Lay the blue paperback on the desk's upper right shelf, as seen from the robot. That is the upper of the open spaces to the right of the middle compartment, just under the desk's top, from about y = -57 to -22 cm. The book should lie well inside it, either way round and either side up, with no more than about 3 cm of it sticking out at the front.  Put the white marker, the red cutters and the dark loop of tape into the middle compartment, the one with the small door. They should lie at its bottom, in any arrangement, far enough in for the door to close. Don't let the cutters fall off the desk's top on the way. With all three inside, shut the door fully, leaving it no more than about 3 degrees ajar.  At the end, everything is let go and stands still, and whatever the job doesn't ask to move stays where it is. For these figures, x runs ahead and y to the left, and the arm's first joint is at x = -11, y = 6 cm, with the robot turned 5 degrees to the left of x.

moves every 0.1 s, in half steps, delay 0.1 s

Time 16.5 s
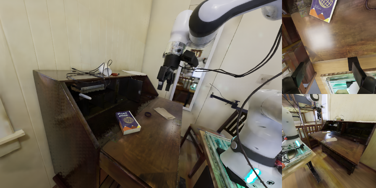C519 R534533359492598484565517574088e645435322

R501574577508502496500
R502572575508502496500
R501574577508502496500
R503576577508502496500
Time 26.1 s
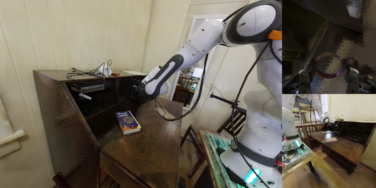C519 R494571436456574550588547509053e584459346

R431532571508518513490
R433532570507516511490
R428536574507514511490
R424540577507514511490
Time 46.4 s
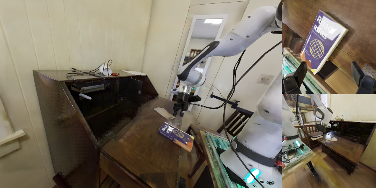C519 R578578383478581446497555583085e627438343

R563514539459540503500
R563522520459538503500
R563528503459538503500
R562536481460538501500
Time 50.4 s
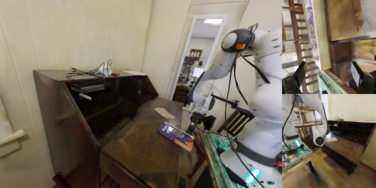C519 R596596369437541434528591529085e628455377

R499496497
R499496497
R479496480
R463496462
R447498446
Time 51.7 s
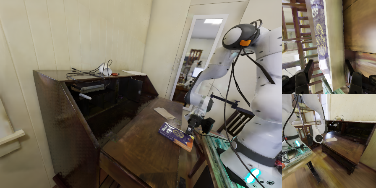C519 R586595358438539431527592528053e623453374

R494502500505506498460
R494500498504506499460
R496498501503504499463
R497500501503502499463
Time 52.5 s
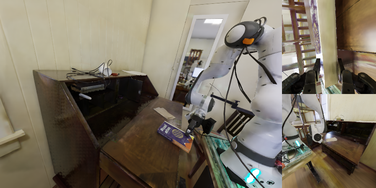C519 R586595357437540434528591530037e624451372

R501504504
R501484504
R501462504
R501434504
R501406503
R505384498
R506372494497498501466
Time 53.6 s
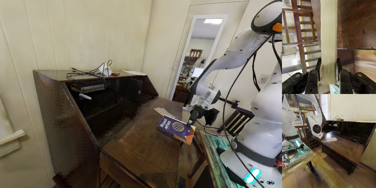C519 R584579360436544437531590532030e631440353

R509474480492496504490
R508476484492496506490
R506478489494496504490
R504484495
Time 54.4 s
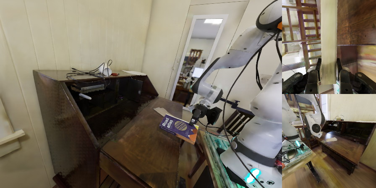C519 R586575357437540434528591529030e632439351

hold
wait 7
R498496529499506502490
R497490558499512504490
R496484585498516506490
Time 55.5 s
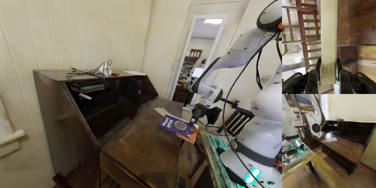C519 R586575359436541435528591529030e632439351

R496486579497516508490
R496488585497518509490
R494488589495520509490
R493488599494522511490
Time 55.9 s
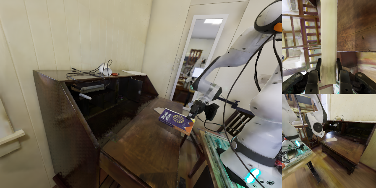C519 R586572371430539440528592528030e633440353

R493492582495518509490
R493492587495520509490
R492490590495520509490
R492488601496524511490
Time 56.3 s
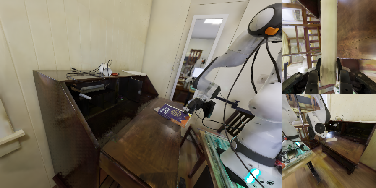C519 R586569381425537445528593525030e633441357

R494490585497520509490
R494490589497520509490
R494490591494520511490
R492488603496522511490
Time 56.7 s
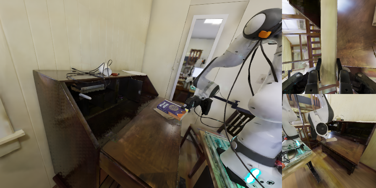C519 R585567393420534451527594522030e634443361

R493494587497518509490
R494494589497520509490
R494492591496520511490
R494490602495522513490
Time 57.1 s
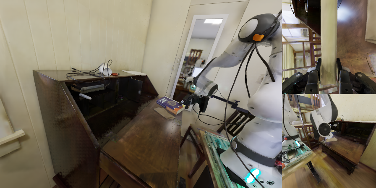C519 R585564405415532458526595519030e634445364

R496494585496518511490
R496494590496520511490
R492494595496520511490
R489490604496524511490
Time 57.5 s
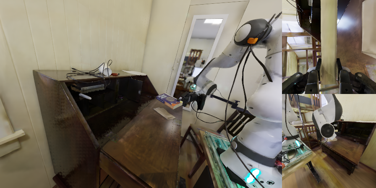C519 R585561417411528465524596516030e634447368

R491496586497518509490
R487496586497520509490
R481496591496520511490
R477494602495524513490
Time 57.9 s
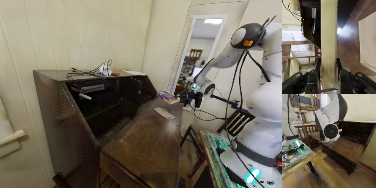C519 R583559428407525473522597514030e634449372

R470496606495526513490
R463498606495526513490
R458500604495526513490
R452504602495526513490
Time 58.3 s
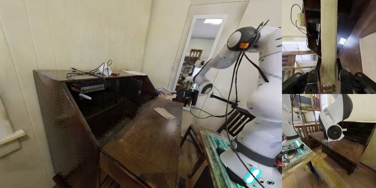C519 R580556442403520483519598510030e633452375

R446510602496528511490
R444514601496528511490
R437516597497528509490
R431518595497528509490
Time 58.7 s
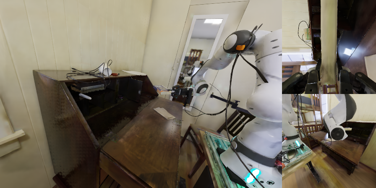C519 R572553455401514495514599507030e632455378

R426520591497528509490
R442522571496522505490
R440524568496522505490
R439524572495524507490
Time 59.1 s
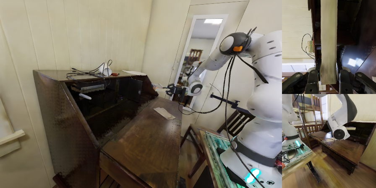C519 R562552466401509506510599505030e628458381

R432522580495528507490
R443524567496522505490
R439526566496522505490
R437526571495524507490
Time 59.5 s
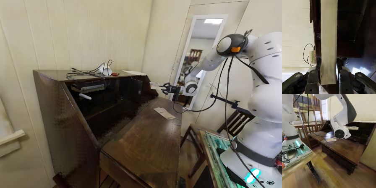C519 R554551474401506515506600503030e625460383

R432524580495528509490
R443528567495522507490
R437530565494520504490
R435532566495520502490
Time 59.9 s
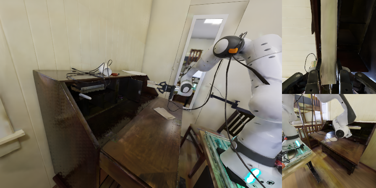C519 R546551482403502524502600502030e622462384

R426530572494520504490
R439530559495516502490
R432532555495514502490
R430536556496512501490
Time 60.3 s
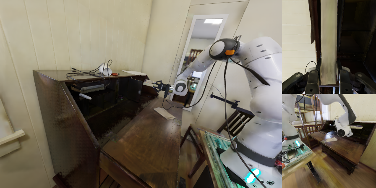C519 R535550490405500530500600502030e618467386

R419536561496512501490
R434536551496510501490
R427538551496508501490
R425540552496508501490
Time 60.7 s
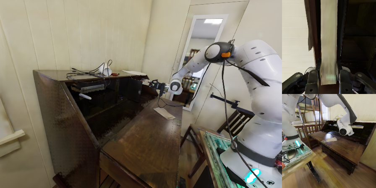C519 R526550495405499532500600502030e614471388

R416540558496508501490
R430540550496508501490
R425540550496506501490
R430540550496508501490
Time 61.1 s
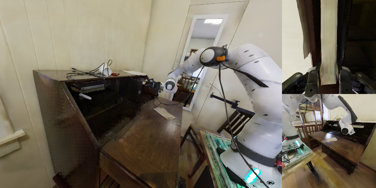C519 R515550499405499532500600502030e609477390

R434540551496508501490
R439540549496508501490
R451542542496508501490
R462546537494508500490
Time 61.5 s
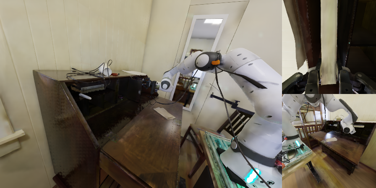C519 R504550504405499532500600502030e605484392

R471550534494508500490
R477550530494508500490
R482550528496508501490
R483550524496508499490
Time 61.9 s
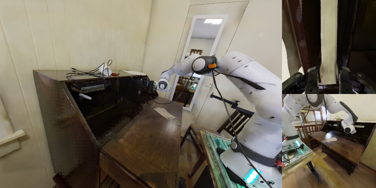C519 R500552507405499532500600502030e602490393

R488548521496508499490
R493550519494508498490
R497552516494508500490
R502552513494508500490
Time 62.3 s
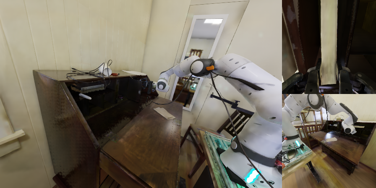C519 R498553508405499532500600502030e601493394

R502548511494508500490
R502544511496508501490
R502538511496508501517
R502536511496508501517
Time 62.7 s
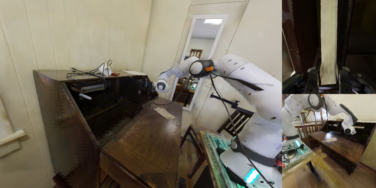C519 R498555508405499532500600502030e601494394

R502536511496508501517
R503536510496506499509
R502530505
R502518505
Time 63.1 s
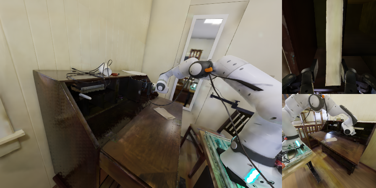C519 R498558509406499534499600500047e601496395

R503508503
R504504501
R504502499
R505502498
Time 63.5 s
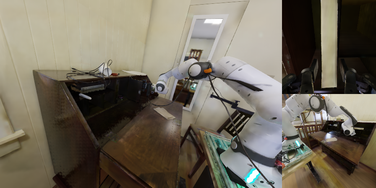C519 R498559509406500535500600500047e601497395

R503502497
R503502497
R501502496
R501502496
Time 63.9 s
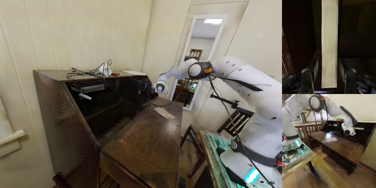C519 R499559510406500535500600500047e601497395

R499502496
R501502496
R501502496
R501500496
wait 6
R529498491
R558498484
R575496479
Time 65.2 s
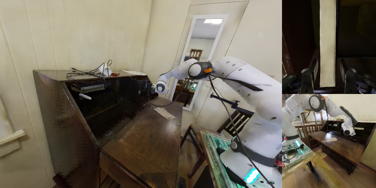C519 R501560509406500535500600500047e602496395

R577490486500500500462
R568486492500500500462
R541486497500506500460
R520486505500510500470
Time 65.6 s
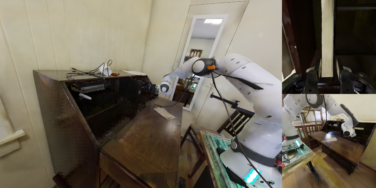C519 R511560510407500537500600500024e606491396

R499488508499516502480
R490490516499522502489
R475496523498520499500
R463498527498516499500
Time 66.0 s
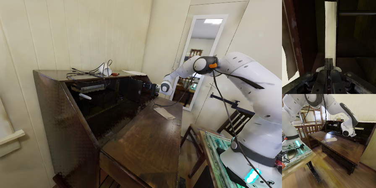C519 R511559511409499542499600501003e606489395

R450498533498510499500
R441496541500508500500
R453502539
R452508540
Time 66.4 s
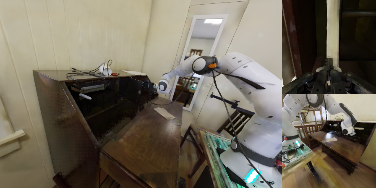C519 R506557512411501545501600501003e604490394

R455510539497504503497
R456510542496504505497
R462508536494504504498
R464510530495502502500
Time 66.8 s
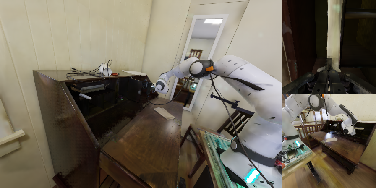C519 R501557515411500546501600502001e601495395

R465510526
R466508524
R465508522
R466510520
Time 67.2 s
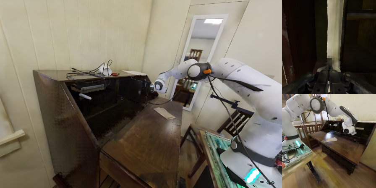C519 R498557518412500547501600501001e599500395

R464510519
R469510517
R475510512
R478510509
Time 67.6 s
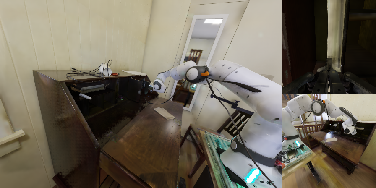C519 R496557519412500547500600501001e598504395

R483510507
R483510505
R483510505
R484506503
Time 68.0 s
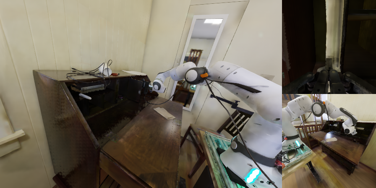C519 R495558520412500547501600501001e598506395

R488498504
R492490506
R498490506
R501492504
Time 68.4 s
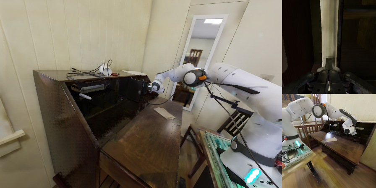C519 R493559520411501546501600499000e596509395

R503492503
R504496501
R504498499
R504498499
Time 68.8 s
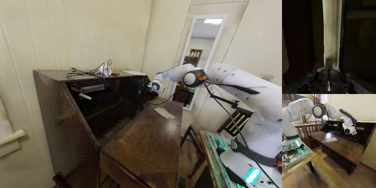C519 R493558520411501547501600500000e596510395

R504500499
R504500499
R504500499
R504500499
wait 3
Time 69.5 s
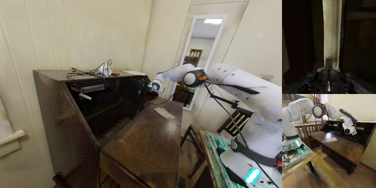C519 R494558521412501547501600500000e596510395

R499498496
R499498496
R499496497
R499496497
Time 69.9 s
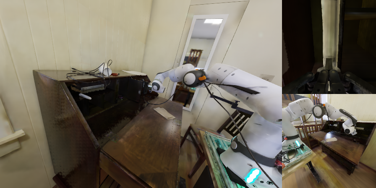C519 R494559521412501547501600499000e597509395

R499494497
R527492484
R554488472
R579484462
R575482467
